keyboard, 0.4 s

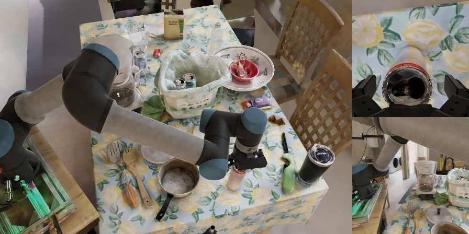R 230 1003 572, 0 100 0, -99 0 -13, 85. Camera 1141, 0 78 63, 100 0 0

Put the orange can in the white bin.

-
